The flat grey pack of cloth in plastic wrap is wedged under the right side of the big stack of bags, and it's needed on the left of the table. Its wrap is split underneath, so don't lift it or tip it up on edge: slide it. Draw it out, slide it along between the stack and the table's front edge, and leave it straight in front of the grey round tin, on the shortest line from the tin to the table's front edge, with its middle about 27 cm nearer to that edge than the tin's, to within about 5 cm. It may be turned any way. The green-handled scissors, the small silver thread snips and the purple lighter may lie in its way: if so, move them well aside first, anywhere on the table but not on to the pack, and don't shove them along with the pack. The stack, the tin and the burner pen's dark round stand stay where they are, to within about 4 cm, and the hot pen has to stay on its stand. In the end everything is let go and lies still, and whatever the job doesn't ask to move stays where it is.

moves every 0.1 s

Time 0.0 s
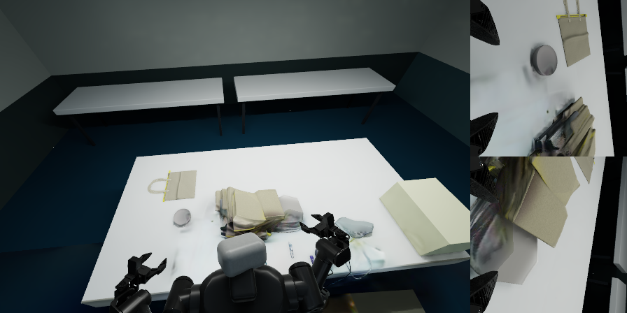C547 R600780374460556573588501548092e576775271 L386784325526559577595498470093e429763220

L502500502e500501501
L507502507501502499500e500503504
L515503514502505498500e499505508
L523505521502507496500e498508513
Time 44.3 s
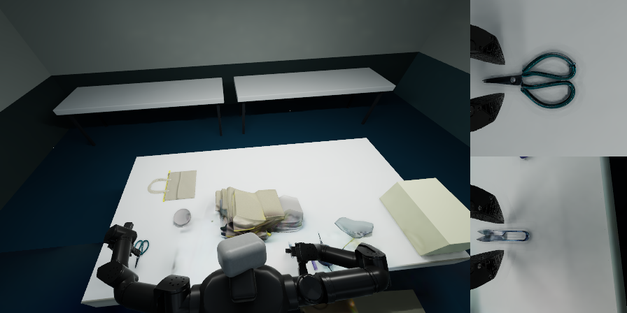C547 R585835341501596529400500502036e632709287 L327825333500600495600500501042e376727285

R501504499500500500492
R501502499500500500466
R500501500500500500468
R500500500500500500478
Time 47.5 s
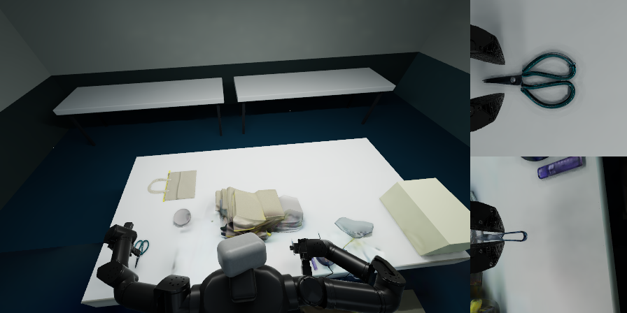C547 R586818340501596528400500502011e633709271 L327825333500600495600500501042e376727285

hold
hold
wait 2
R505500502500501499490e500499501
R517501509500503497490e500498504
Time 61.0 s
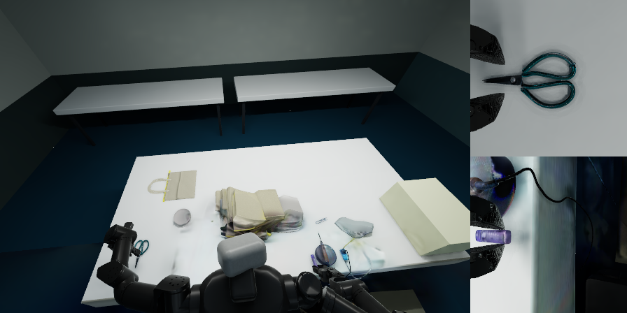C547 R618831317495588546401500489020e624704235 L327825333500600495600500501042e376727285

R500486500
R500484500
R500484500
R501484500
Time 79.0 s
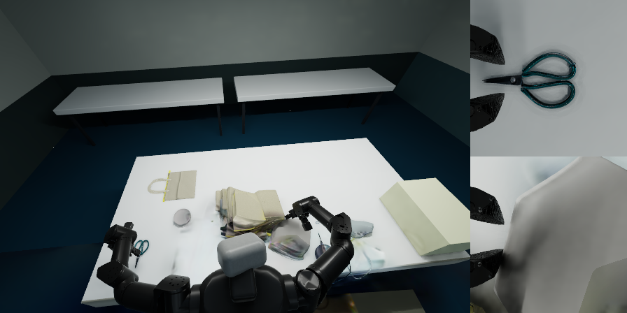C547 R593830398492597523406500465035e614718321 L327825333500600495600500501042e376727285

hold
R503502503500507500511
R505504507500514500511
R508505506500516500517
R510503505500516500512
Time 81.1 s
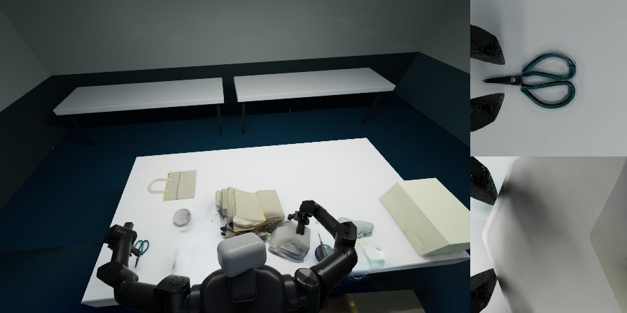C547 R605835388506599516406500533087e617723315 L327825333500600495600500501042e376727285

R489500490494499502500
R489500491494499502500
R491500492495499502500
R493500491495500502500
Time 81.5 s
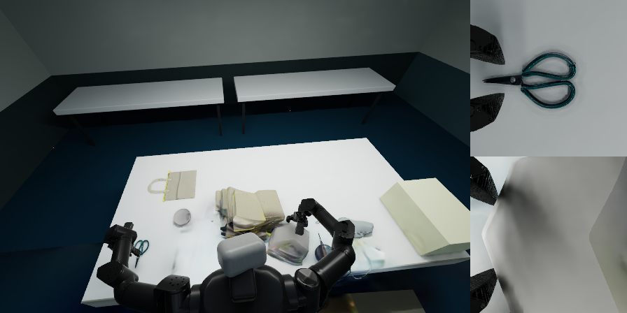C547 R601835383503600507405500532087e616724316 L327825333500600495600500501042e376727285

R495500489495502502500
R496500488495503502500
R497501488496503502500
R498501488496504502500
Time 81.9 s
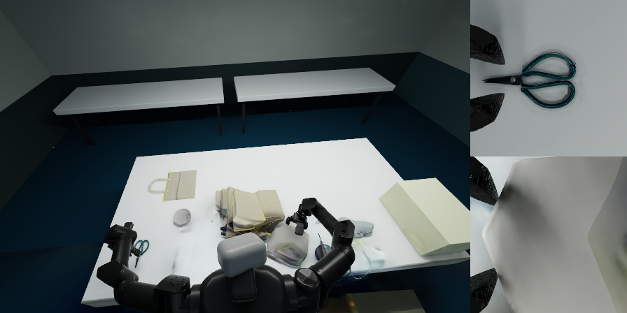C547 R599834379500600501406500535087e615724317 L327825333500600495600500501042e376727285

R500501485496505502500
R501501485496505501500
R501502486496504501500
R500502486496505501500
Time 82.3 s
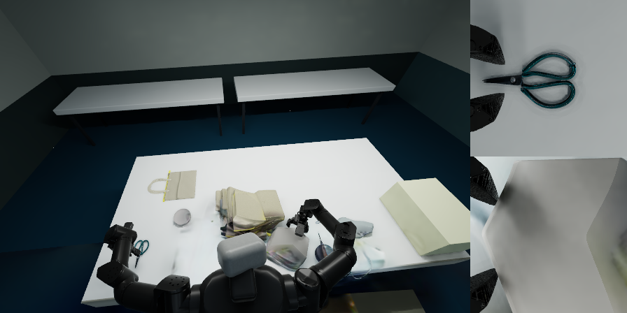C547 R599834373497600495409500541087e617724315 L327825333500600495600500501042e376727285

R501502484496506502500
R501502484496505502500
R501501485496505501500
R500501485497505501500
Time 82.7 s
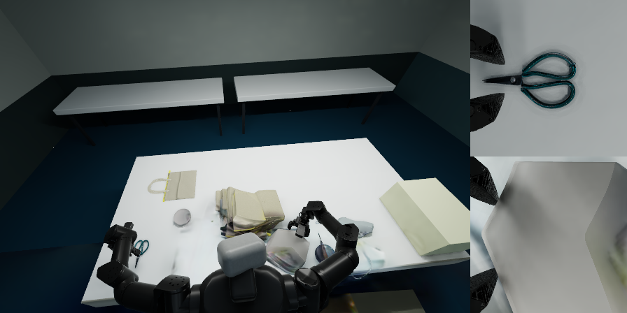C547 R599835367494599489413500549087e619723312 L327825333500600495600500501042e376727285

R500502485497506501500
R500502484497506502500
R499501485497505502500
R499501485497505501500
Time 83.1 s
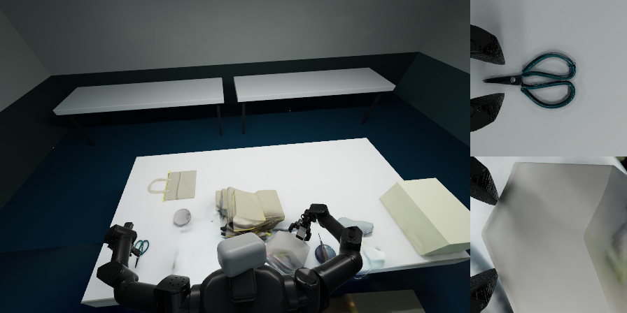C547 R599835361490598486417500556087e621723309 L327825333500600495600500501042e376727285

R498501485497505501500
R497501484497506502500
R498502485497506502500
R497502485497505502500
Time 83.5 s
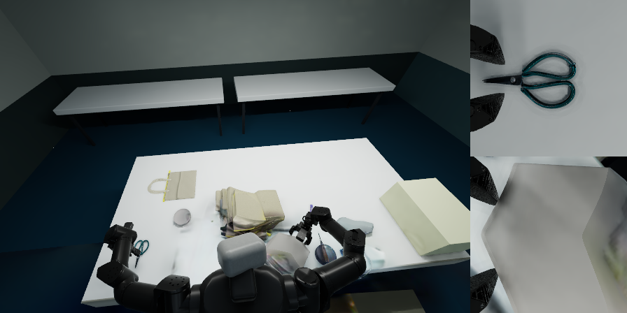C547 R598835355486597483422500562087e623722305 L327825333500600495600500501042e376727285

R496501485498505502500
R496501484497505502500
R496501485497505502500
R495501486498505502500
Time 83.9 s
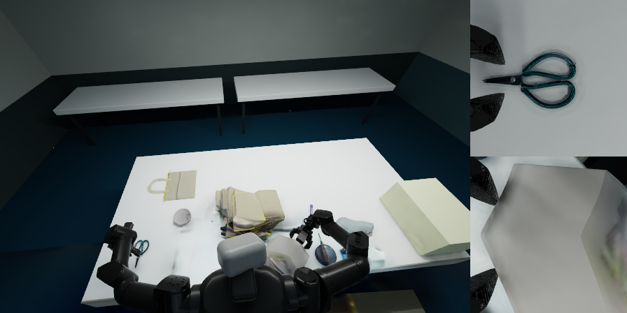C547 R597835350482596481426500567087e625721302 L327825333500600495600500501042e376727285

R494501486498506502500
R494501486497506502500
R494501486497505502500
R493501487498505502500
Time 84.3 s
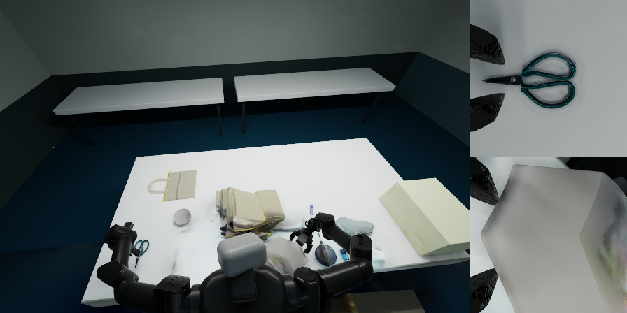C547 R594835344477595479432500574087e627719299 L327825333500600495600500501042e376727285

R492501487498505503500
R492500486498505503500
R493501487498505502500
R492501488498505502500
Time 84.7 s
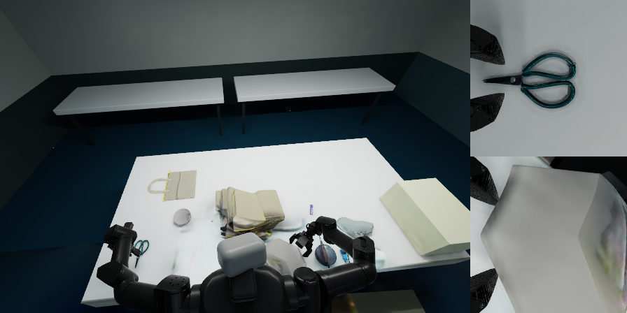C547 R592835339473594478437500578087e628718296 L327825333500600495600500501042e376727285

R490500488498505502500
R490500488498505502500
R490500489498505502500
R490501489499505502500
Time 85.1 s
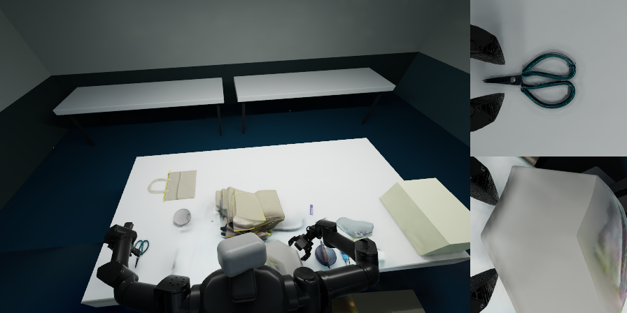C547 R588835335468592478443500582087e629716293 L327825333500600495600500501042e376727285

R488500489499505502500
R488500489498505502500
R488500490498504502500
R489500491499504502500
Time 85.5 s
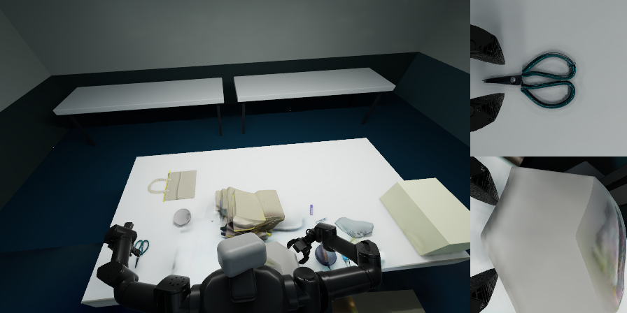C547 R583835330464591479449500586087e630715291 L327825333500600495600500501042e376727285

R487500492499504503500
R487500491499504502500
R488501492499504502500
R492500495
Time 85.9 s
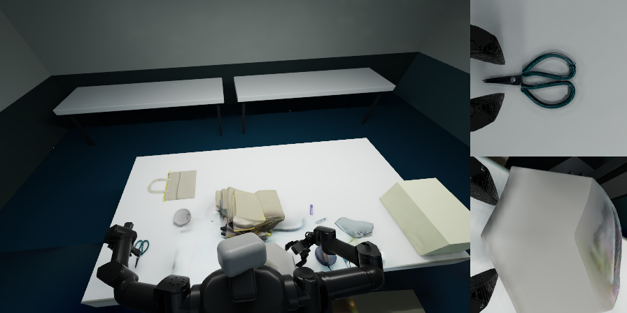C547 R578835327460589479454500589087e631714290 L327825333500600495600500501042e376727285

R493500497499502501500
R492500496
R490500495499502502500
R491500496499502502500
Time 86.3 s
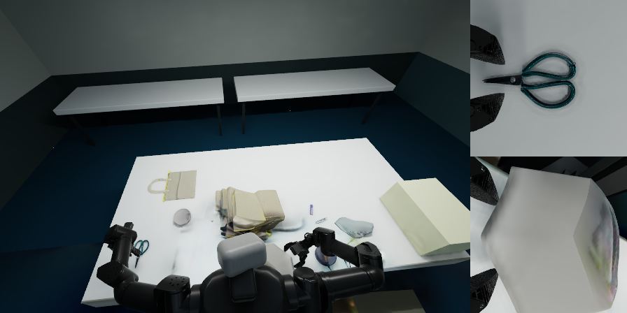C547 R576835326457588479456500590087e631714289 L327825333500600495600500501042e376727285

R492501497499502501500
R492500497
R493500498500501501500
R494500498
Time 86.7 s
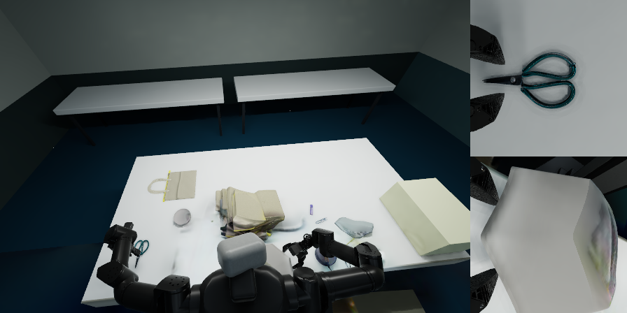C547 R573835325456587480458500591087e631714289 L327825333500600495600500501042e376727285

R495500498500502501500
R494500498
R495500499
R495500499499501501500
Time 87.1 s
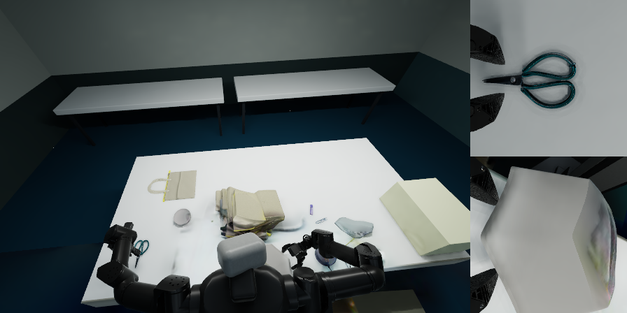C547 R571835324455587480459500591087e631714289 L327825333500600495600500501042e376727285

R495500499
R494501499
R494501499
R493500499500501501500
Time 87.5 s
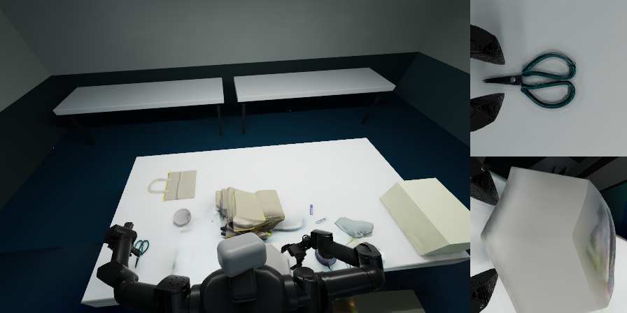C547 R570835323454587480460500592087e631714289 L327825333500600495600500501042e376727285

R493500499
R493500499499501501500
R494500499
R496501499
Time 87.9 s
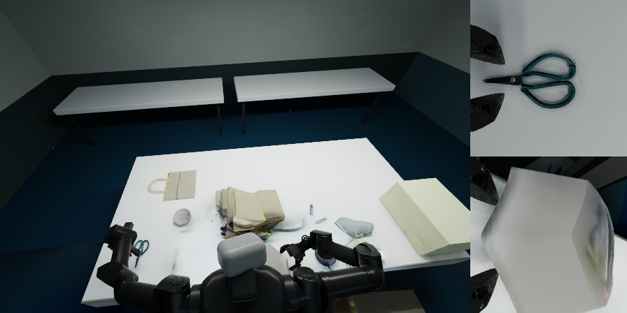C547 R568834323453586480461500592087e631715289 L327825333500600495600500501042e376727285

R498501500
R498501500
R498501500
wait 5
R494500500500501501500
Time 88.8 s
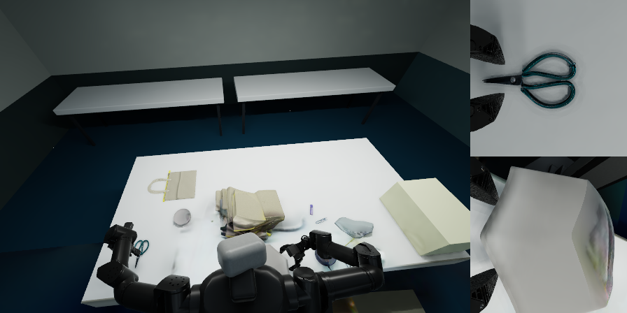C547 R567835323453586480462500592087e631715289 L327825333500600495600500501042e376727285

R488500499
R484499498499500502500
R485499499499500503500
R486500500
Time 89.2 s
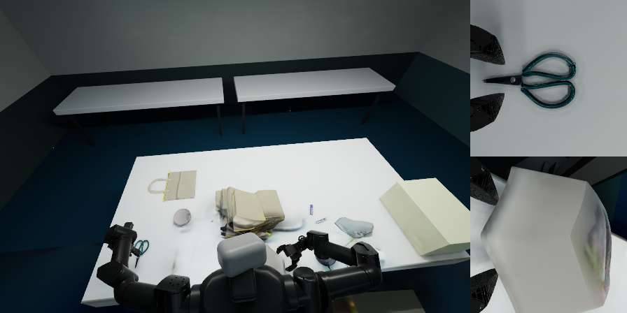C547 R561835322450584480462500593087e630717290 L327825333500600495600500501042e376727285

R486500499500501502500
R485499499
R487499499499500502500
R486499499
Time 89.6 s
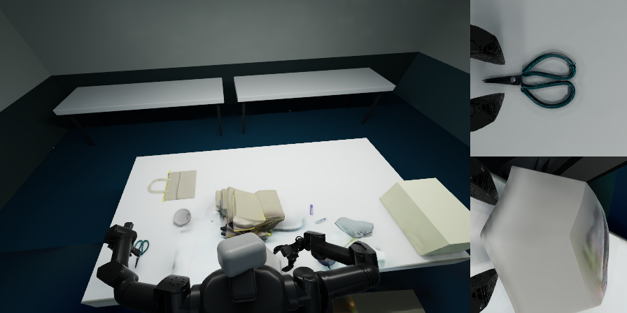C547 R556835322448583480463500593087e629718291 L327825333500600495600500501042e376727285

R485499500499501501500
R485499500499501502500
R485499500
R486499500500500502500
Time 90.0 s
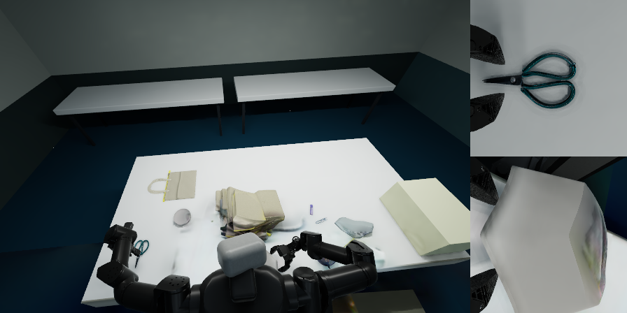C547 R551835322447582479464500593087e629720293 L327825333500600495600500501042e376727285

R485499500
R485499499499501502500
R486499499
R486499500500500502500
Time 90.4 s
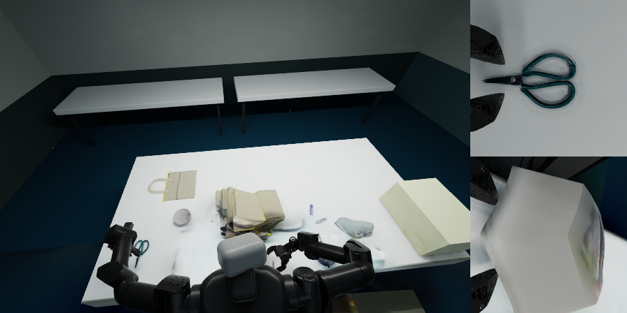C547 R544835321444580479465500594087e627722295 L327825333500600495600500501042e376727285

R485499500
R485499499499501502500
R486499499
R487500499499501502500
